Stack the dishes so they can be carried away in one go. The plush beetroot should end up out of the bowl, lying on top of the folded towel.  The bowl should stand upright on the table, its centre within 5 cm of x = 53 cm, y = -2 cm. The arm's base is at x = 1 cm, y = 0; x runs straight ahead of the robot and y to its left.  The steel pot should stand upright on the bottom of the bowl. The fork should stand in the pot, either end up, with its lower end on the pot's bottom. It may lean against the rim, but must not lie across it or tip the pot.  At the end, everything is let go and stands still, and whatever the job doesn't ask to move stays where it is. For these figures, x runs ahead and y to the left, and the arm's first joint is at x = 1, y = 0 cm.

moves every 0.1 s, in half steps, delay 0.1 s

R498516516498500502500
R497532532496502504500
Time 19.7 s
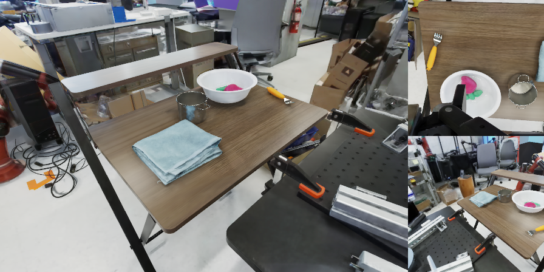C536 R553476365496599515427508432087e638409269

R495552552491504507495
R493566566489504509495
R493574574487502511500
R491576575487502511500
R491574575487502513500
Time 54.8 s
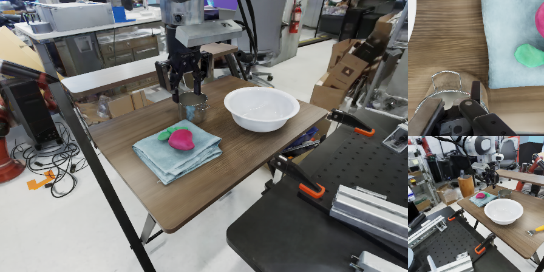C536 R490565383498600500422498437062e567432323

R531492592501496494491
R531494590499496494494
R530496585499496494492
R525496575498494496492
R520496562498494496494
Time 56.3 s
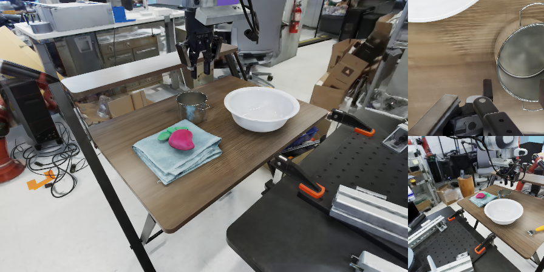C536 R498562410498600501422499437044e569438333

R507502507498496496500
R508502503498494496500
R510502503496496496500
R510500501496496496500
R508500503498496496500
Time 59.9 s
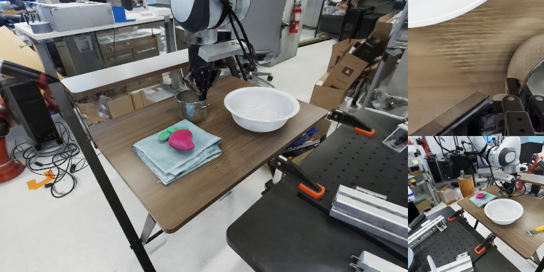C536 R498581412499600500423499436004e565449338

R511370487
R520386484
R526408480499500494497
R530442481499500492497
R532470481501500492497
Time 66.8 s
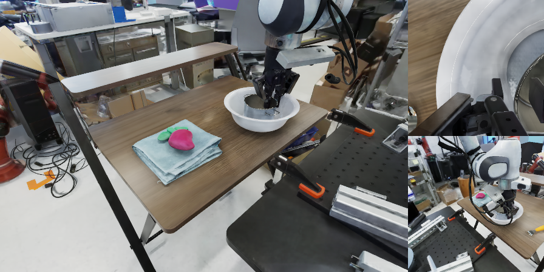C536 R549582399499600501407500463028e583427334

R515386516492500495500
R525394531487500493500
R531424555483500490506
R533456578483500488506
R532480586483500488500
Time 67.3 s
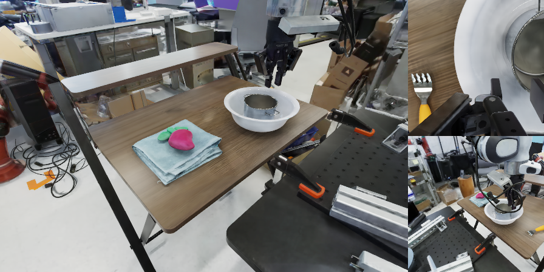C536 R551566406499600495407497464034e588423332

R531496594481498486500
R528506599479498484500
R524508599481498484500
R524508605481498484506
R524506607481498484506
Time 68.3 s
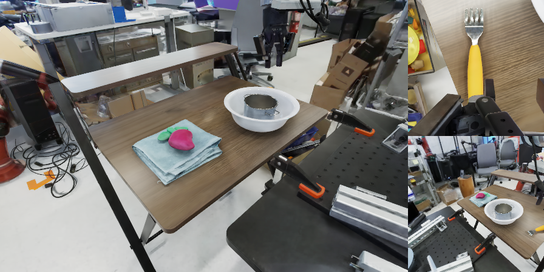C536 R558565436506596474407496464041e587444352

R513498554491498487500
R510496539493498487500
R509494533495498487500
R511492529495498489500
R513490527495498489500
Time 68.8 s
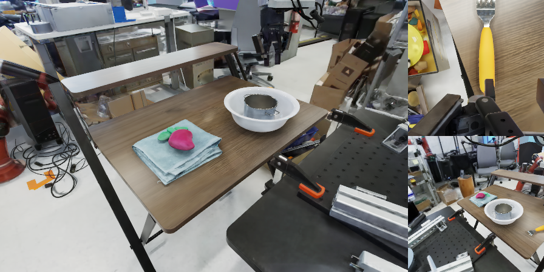C536 R559566443508595470407496464041e587454358

R515490528495500489500
R515490528495500489500
R512492523497500490500
R510492517497500490500
R507492511499498490500
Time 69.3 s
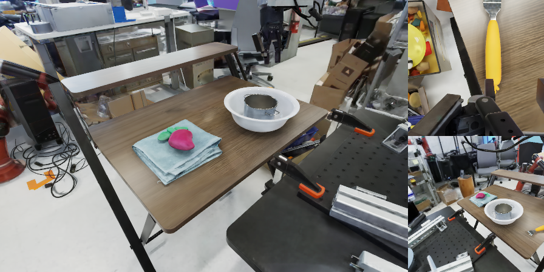C536 R560566446508595468407496464041e587459360

R507492507499498490500
R508490505499500490500
R510488503499500490500
R508490503501500492500
R506494503501502492500
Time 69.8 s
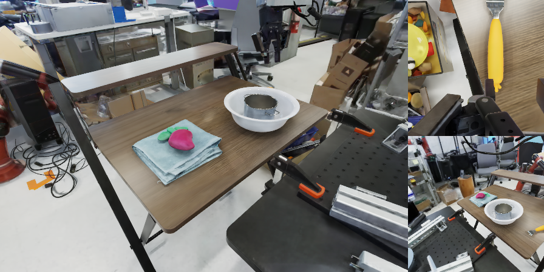C536 R560565447511594468407498462041e587461361

R504498500501502494500
hold
hold
hold
hold
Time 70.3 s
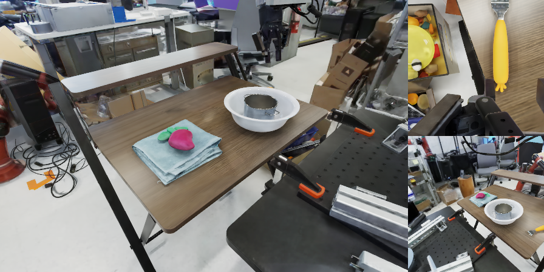C536 R561565447513594468407500463041e587462361

hold
hold
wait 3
R502516500
R502536498
R504566498500498500500
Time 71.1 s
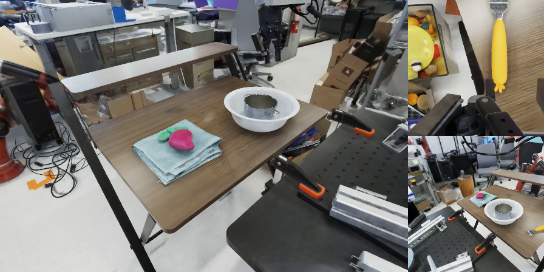C536 R560566447513594468407500463041e587463361

R502590498
R500580502
R500584502502496502500
R496584502504494504500
R496580502504494504500
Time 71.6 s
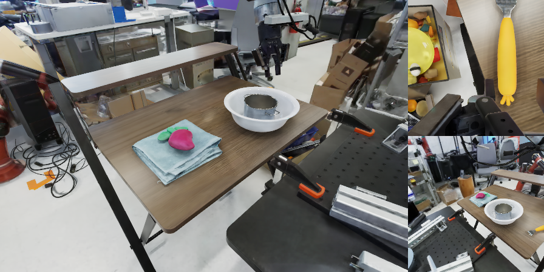C536 R562580445515593467407502463040e586469363

R496576496502494504500
R499566494502496504500
R501556494501496506500
R498536498501496506500
R496520500501496506500
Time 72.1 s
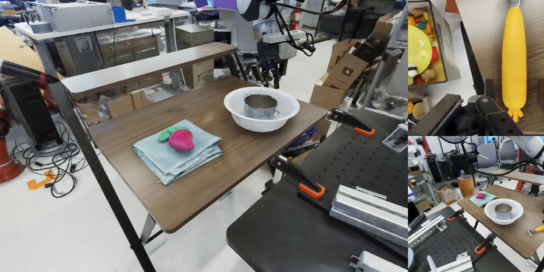C536 R563591444516593468408502462040e585474363

R494508501501496506500
R494504501501496506500
R494504501501496506460
R496504502501496506460
R496504500501498506464
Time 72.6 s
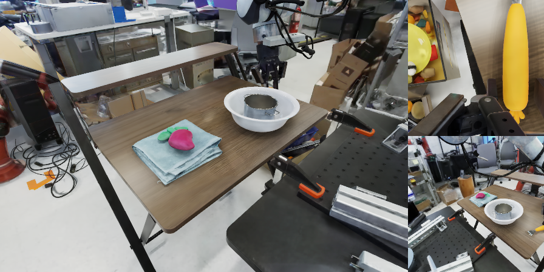C536 R562592444515594468408502461027e585475363

R502504496500500504474
R504506496500500502480
R504506496500500502480
R504486496500500502480
R504468496
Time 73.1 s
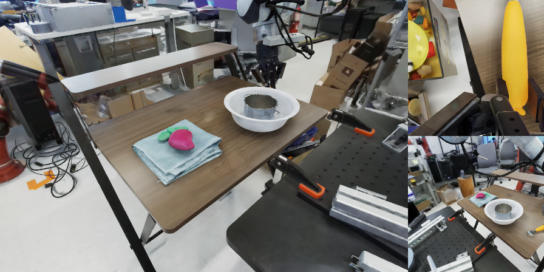C536 R562592444514594469408500460020e586473363

R505436494
R503404494
R501380492
R503368488
R506384480
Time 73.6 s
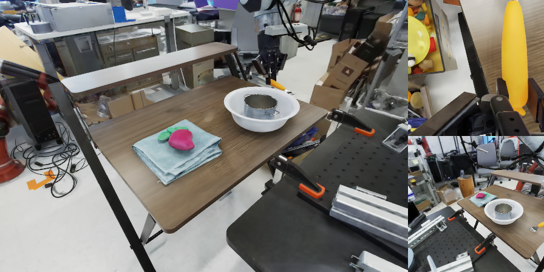C536 R561580447512595471408500460020e586467362

R506404479494500497490
R506438477494500495490
R506466477494500495490
R506482479494500495490
R506488480494500495490
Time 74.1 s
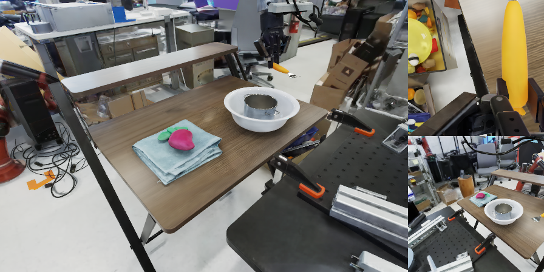C536 R562570446512595470408499461020e587459360

R504488482496500496490
R503484486
R501484488
R503484492
R503490494
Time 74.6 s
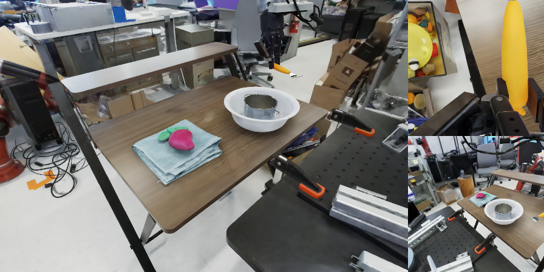C536 R562569444513594469408499460020e587458360

R504496498
R504502500
R504504500
R502504502
R500504502
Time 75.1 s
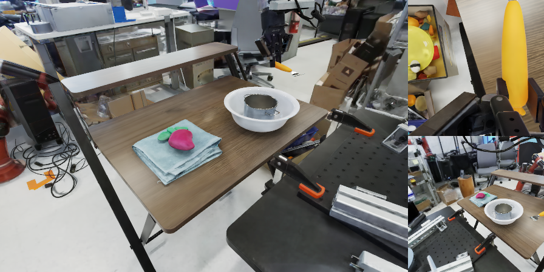C536 R562568443513594468408500460020e587457359

R498502504
R498502504
R498502504
R498502504
R498502504
R498502504
R498502504
R498502504
R498502504
R498502504
R500502504
R493492491512508501490
R484482478522516502490
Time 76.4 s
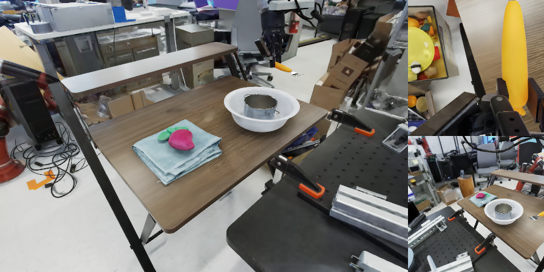C536 R562568444513594470408501461020e586455358

R480470458530522501490
R478454434534528503490
R480444420536530504490
R485442410538530506490
R491444405538532506490
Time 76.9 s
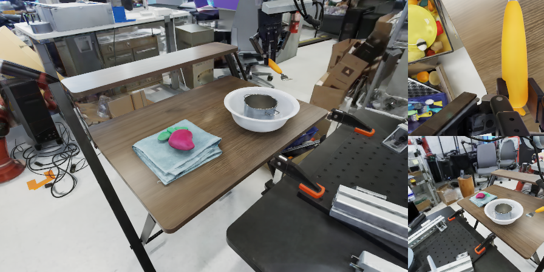C536 R555564442509599492403507478020e584442348

R495448405538530504490
R497450405538530504490
R495452409538530504490
R493452413538530506490
R492454415540530506490
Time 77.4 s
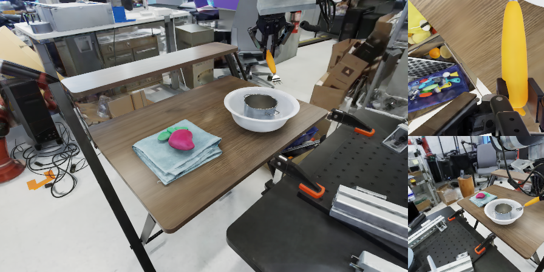C536 R551555432509598517400509499020e583426331

R490454419540530506490
R490456419538530506490
R488460420537530508490
R486462422537530508490
R489490429529524507490
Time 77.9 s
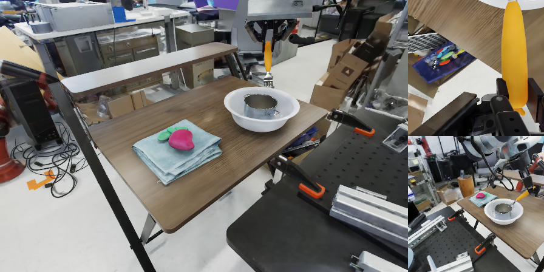C536 R547547422513589543402505521020e580419316

R491518433521518506490
R497552445512510503490
R504574462506506501490
R507584473
R506586479
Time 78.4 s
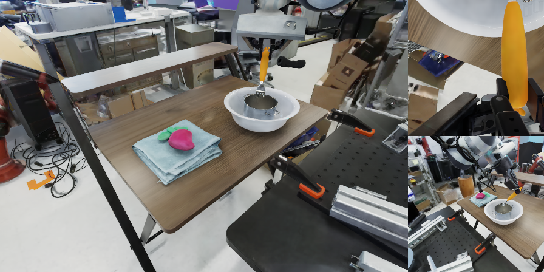C536 R544553411514586549404499529020e573421306

R502582476
R500578476
R500570478
R500564480
R503548488
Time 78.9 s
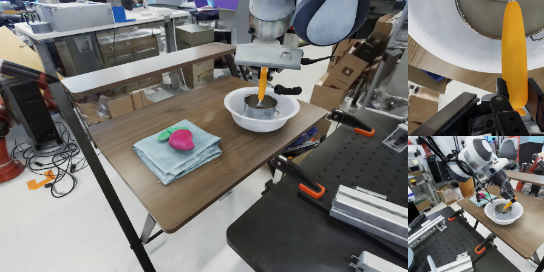C536 R543564407515585551404500528020e564428305

R505532492
R504520498498502502522
R504512500498502502522
R502510500496500502522
R504510500496500502513
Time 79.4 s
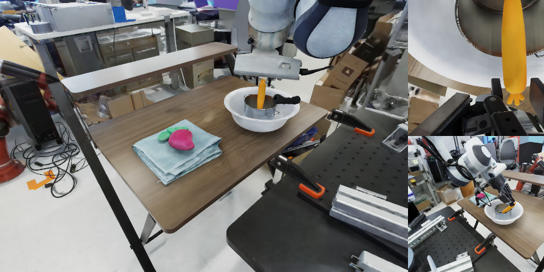C536 R543567406515585551404500529038e561430305

R501494492
R497474488
R490444475
R490416463
R493398449
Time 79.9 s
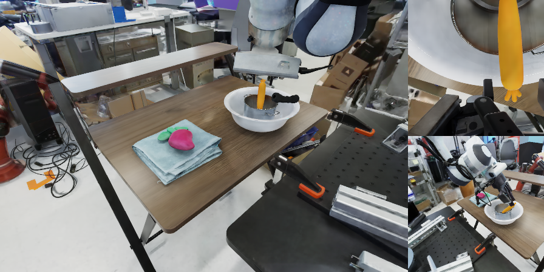C536 R542564407514585551404498529043e564428303

R498394436494498497500
R504412436492498497500
R512434441490498497500
R517462453490498497500
R519482466492498497500
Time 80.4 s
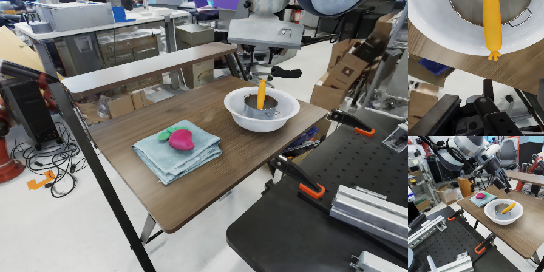C536 R539548401514584552404497529043e573419296

R519494474494498495500
R518498480494498495500
R516500481496498496500
R514498483496498496500
R510498485
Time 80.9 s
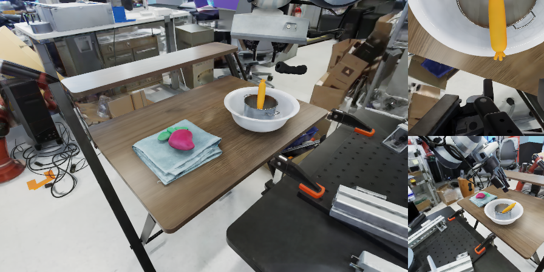C536 R540547399514585551404499529043e577416295

R505498488
R503498494
hold
hold
hold
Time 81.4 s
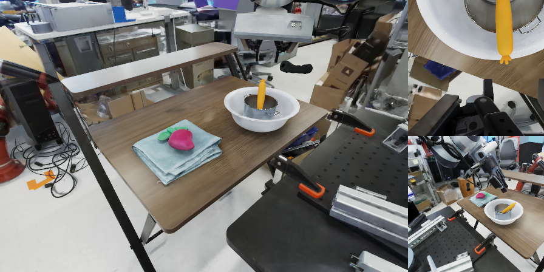C536 R541547397514586549404500529043e579415296

hold
hold
hold
hold
hold
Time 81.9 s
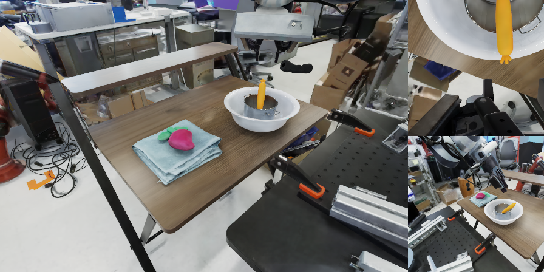C536 R541547397514586549404500529043e579415296

hold
hold
hold
hold
hold
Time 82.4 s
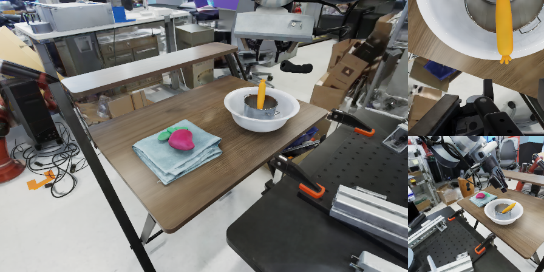C536 R541547397514586549404500529043e579415296

hold
hold
hold
hold
hold
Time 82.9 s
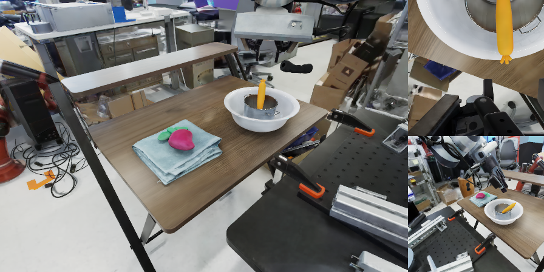C536 R541547397514586549404500529043e579415296

done
